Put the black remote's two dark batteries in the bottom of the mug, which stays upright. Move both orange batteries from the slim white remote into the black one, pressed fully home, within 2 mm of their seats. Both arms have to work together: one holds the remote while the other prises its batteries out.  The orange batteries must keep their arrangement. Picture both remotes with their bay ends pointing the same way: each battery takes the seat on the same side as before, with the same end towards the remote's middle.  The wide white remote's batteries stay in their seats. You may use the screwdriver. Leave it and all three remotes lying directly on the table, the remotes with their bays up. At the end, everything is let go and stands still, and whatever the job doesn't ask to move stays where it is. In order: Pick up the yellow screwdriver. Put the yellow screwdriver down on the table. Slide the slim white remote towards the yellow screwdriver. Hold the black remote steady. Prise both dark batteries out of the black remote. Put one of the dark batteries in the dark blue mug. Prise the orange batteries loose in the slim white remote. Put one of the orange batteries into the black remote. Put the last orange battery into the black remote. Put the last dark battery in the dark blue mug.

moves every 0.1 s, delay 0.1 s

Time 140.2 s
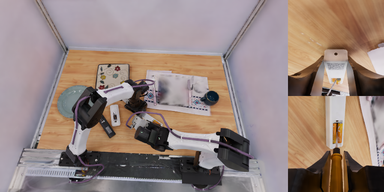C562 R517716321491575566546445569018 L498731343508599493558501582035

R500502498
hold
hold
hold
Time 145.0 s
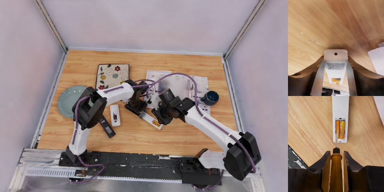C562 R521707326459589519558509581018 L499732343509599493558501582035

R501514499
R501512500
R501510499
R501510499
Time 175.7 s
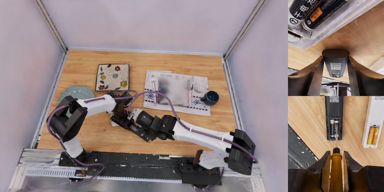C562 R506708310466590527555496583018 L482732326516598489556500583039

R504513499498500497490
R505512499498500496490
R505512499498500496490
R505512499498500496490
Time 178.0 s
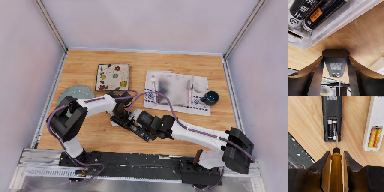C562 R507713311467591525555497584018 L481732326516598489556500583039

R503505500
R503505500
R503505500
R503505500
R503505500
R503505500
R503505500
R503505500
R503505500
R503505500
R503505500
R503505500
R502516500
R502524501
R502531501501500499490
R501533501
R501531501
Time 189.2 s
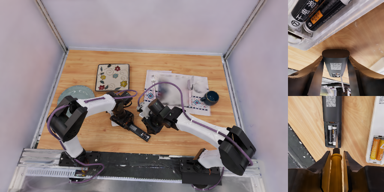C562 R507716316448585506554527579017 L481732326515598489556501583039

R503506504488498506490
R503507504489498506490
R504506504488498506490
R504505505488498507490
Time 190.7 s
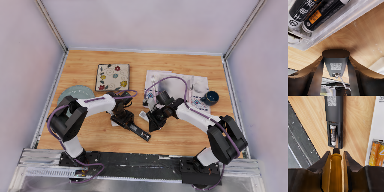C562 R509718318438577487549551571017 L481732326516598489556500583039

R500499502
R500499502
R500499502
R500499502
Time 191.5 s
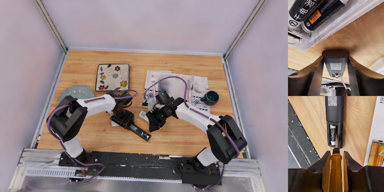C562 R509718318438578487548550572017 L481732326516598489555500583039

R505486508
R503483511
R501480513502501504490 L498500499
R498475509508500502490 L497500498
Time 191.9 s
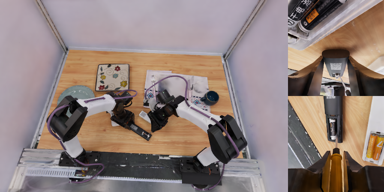C562 R512717318442580485550549571017 L482732327517598490554499584039

R496470505514500499490 L497500497
R489471497519500496490 L496500496
R483472492523500495490 L496500496
R479476490521502496490 L496500497
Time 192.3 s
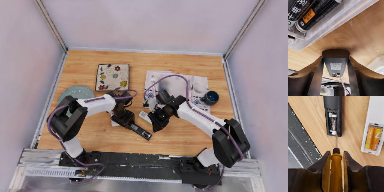C562 R514714316450586491551538577017 L482732327517598490555499584039

R478480490516504498490 L496500497
R479483491512506500490 L496500497
R481484495507506504490 L496500497
R481482495506506506490 L497500497
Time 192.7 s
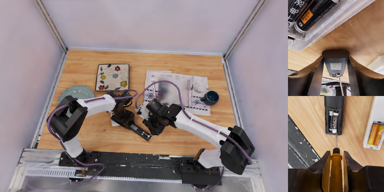C562 R512713313462592505552517584017 L482732327517598490556498583039

R480481495505505508490 L497500497
R478480492505503508490 L497500498
R478480491505503509490 L497500498
R478480490504503509490 L497500498
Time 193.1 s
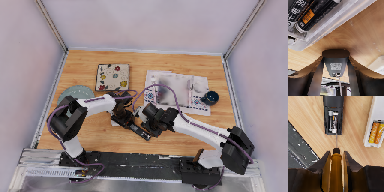C562 R511713311467594511553509584017 L482732327517598490556499583039

R477479490504503509490 L498500498
R479480492502503510490 L498500498
R480480494500503511490 L498500498
R481480496499503512490 L497500499
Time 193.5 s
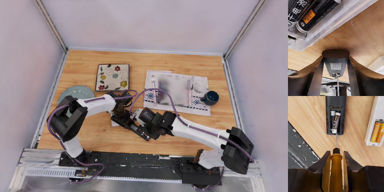C562 R510713309469594516553503585017 L482732327517598490556499583039

R481480496499503512490 L497500499
R481480496499502512490 L497500499
R481480495498502512490 L498500498
R482482496498501511490
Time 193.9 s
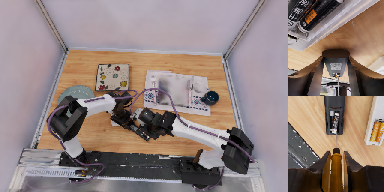C562 R509712310469593517555503584017 L482732326517598489556499583039

R485487496498501509490
R489494497498500506490
R493499498499499503490
R496500500
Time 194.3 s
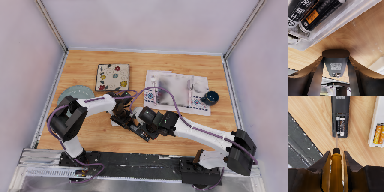C562 R506708309462591517556508583017 L482732326517598489556500583039

R497501501
hold
hold
hold
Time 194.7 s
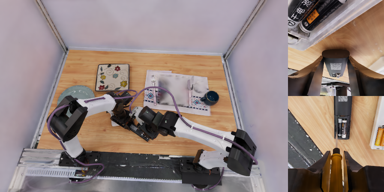C562 R505708309460590517555509583017 L482732326516598489556500583039

R502502500
R502502500
R502502500
R502502500
R502502500
R502502500
R502505500
R502509500
R503511501
R504514500
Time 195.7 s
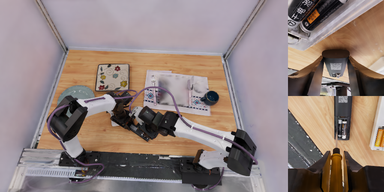C562 R504708309460590517555509583017 L482732326516598489556500583039

R504514500
R504514501
R504514501
R504514501
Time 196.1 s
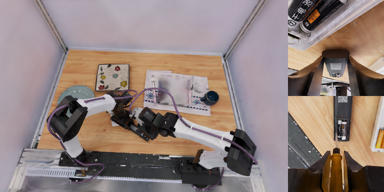C562 R505710309460590517555509583017 L482732326516598489556500583039

R504512501
R504509502
R504508501
R505508501
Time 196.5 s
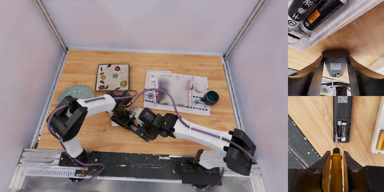C562 R505711309460590517554509583017 L482732326516598489556500583039

R504507500
R503504501
R501502501
hold
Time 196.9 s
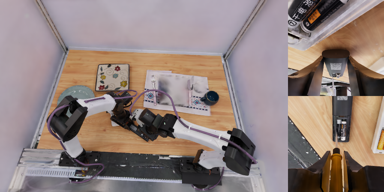C562 R505713309461591516554508584018 L482732326516598489556500583039

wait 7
R500501501
R500502501
R500503501
R499503498
R498504495
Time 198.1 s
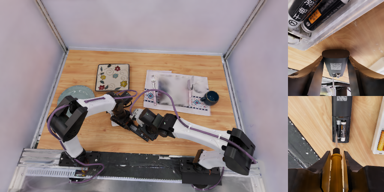C562 R505713309460590516554509583018 L482732326516598489556500583039

R498503495
R498504496
R499504497
R500505499
R500505499
R500505498
R500505498
R500505498
R500505498
R500504498
R500504498
R500504498
R500504498
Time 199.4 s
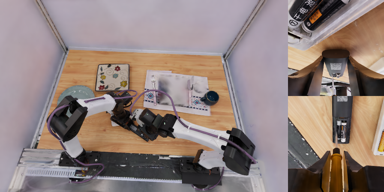C562 R505714309460590516554509583018 L481732326516598489556500583039

R500504499
R501504498
R501503498
R501503498
R501503498
R501503498
R501503498
R501503498
R500514498
R500523499
R500529499
R499532499
R499529499
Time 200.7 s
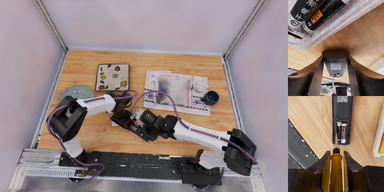C562 R505715309458589517554509584018 L481732326516598489556500583039

R499527499
R498514497504501494490
R497502495509501491490
R499503495508501491490
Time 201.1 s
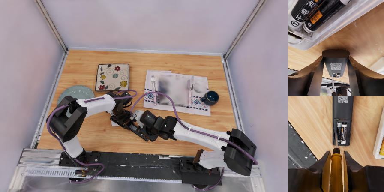C562 R504716309458589519554507584018 L481732326515598490556500583039

R500504497504502493490
R503506500500503495490
R503506499499503496490
R503506499499503496490
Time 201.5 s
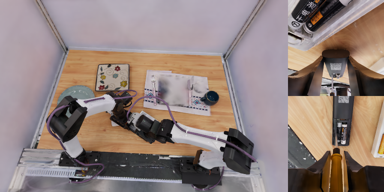C562 R503716308462589524553500585018 L481732326515598490556500583039

R503506499499503496490
R503506499499503496490
R503506499499503496490
R503506499499503496490
R503506499499502496490
R503506499499502496490
R503506499499502496490
R503506499499502496490
R501506497503503494490
R499507495507504491490
R498507494511504489490
R497507494512504488490
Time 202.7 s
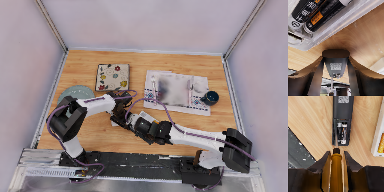C562 R503716307466589529553493585018 L481732326515598490556500583039

R497507494512504489490
R496508494512505490490
R498507496509505493490
R498507497508505494490
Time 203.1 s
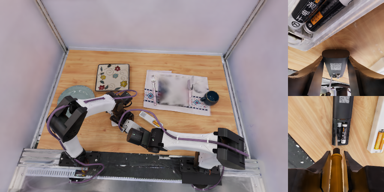C562 R501716305475588541550476583018 L481732326515598490556500583039

R498506497507505494490
R497506496509505493490
R497505495510505493490
R498505497507505495490
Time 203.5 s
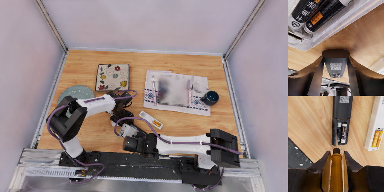C562 R500717304481585549548464580018 L481732326515598490556500583039

R499504499503505498490
R500504500500506500490
R500503499499505501490
R500503499499505501490
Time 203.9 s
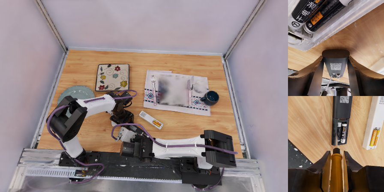C562 R500717303484583554546458578018 L481732326515598490556500583039

R500503499499505501490
R500503500499505501490
R500503500499505501490
R500504500499505501490
R500503499499505501490
R500503499499505501490
R500503499499505501490
R500503500499505501490
R498504498502506498490
R496505496505507496490
R496506496507507495490
R497505497505507497490
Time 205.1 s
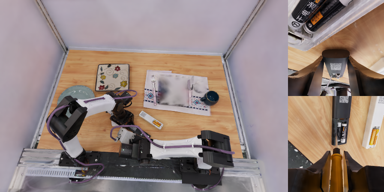C562 R499717303487581557546454576017 L481732326515598490556500583039

R499504499502507501490
R498502497498505502490
R499502495497504502490
R499502495496503501490
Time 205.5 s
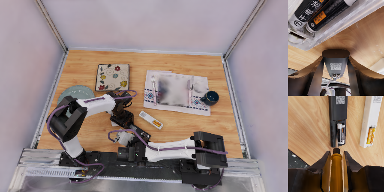C562 R499718303491578562548448571017 L481732326515598489555501584039

R499502495496502501490
R499501496497501500490
R499501496497500500490
R499501496497500500490
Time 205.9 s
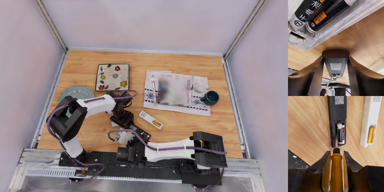C562 R499718304492577563550449570018 L481732326515598489554501584039

R499501496497500500490
R499501496497500500490
R499501496497499500490
R500501496
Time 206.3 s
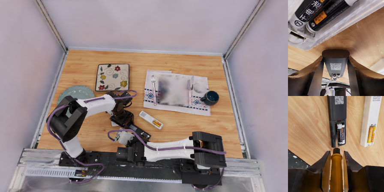C562 R499718304492578563550449570018 L481732326515598489554501584039

R500501496
R500501496
R500501496
R499498495498498500490
R498494493498496500490
R497491491498496500490
R496488490498496501490 L501500502
R494485490499497501490 L502500503
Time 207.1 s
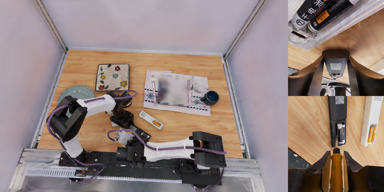C562 R499718303493579561549450571018 L481732325515598488554502584039

R493482490500497502490 L502500505502502499490
R495475493496498506490 L502500507503502499490
R498471497492499511490 L503500508504502498490
R497473500493499512490 L504500508504501499490
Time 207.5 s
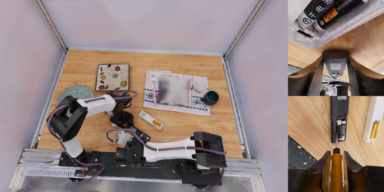C562 R500716300493583556548454575017 L481732324515598485556504583039

R496477503497499510490 L504500509504500499490
R495485506503498506490 L504500509505500499490
R499489514509500502490 L504500510505501499490
R500488519513500501490 L503500510505501499490
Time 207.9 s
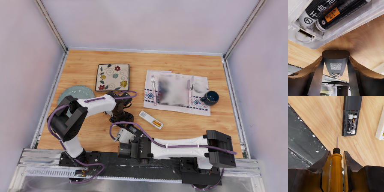C562 R498713295485590541551471581017 L481732323515598484555505583039

R501487522514501501490 L503500510505501499490
R501487522514501501490 L503500510505501499490
R502487522514501501490 L504500509505501499490
R502488520514502501490 L503500510505501499490
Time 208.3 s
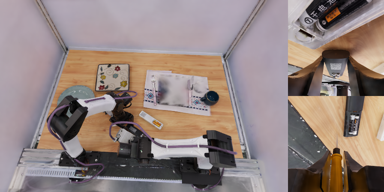C562 R498713295484590541550471582017 L481732323515598484555505583039

R503490518512502500490 L503500510505502499490
R504494515510502499490 L503500510505502499490
R503496512508502499490 L503500510505502499490
R503498509506502499490 L503500509505502499490
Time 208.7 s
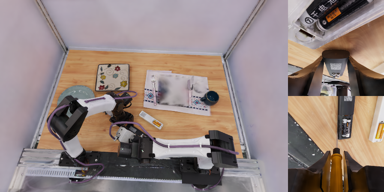C562 R498710298483586547551466579017 L481732323515598484555505584039

R502499506504501499490 L504500509505502499490
R502500503 L504500510505502499490
L503500510505502499490
R501502499 L503499510505502499490
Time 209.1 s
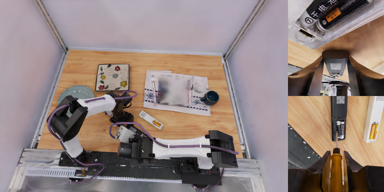C562 R498710300484584552551462577017 L481732323515598484555505584039

R501502499 L503500510505502499490
L503500510505502499490
L504500510505502499490
L504499510505502498490
L503500510505502499490
L503500510505502499490
L504500509505502499490
R505492502503506504490 L503500509505502499490
R511483505507512508490 L503500510505502499490
R521480511510517511490 L503500510505502499490
R529479516513521513490 L503500509505502499490
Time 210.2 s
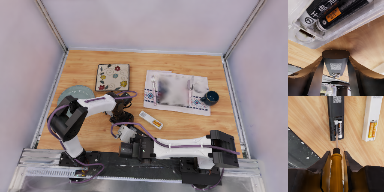C562 R500708301484582555556462574017 L481732323515598484555505584039

R535484519514522513490 L503500509505502499490
R536489520515523513490 L503500510505502498490
R536493522516524513490 L503500510505502499490
R535495523516525514490 L504499510505502499490
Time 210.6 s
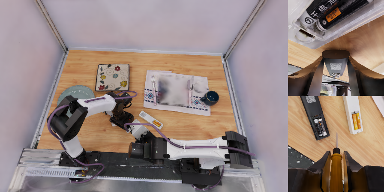C562 R509705305486573567573462557017 L481732323515598484555505584039

R535496524517525514490 L503500510505502499490
R535497524517524515490 L503500510505502499490
R535498525517525515490 L503499509505502499490
R535499525517525516490 L503499510505502499490
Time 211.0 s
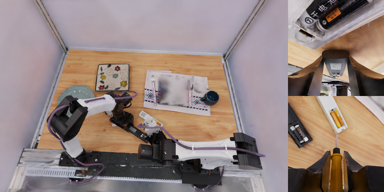C562 R520705309493563578587465536017 L481732323515598484555505584039

R533500525518525516490 L503500510505502499490
R533501524518524516490 L503500509505502499490
R532502524519524517490 L503500509505502499490
R531503523519524517490 L503500509505502499490
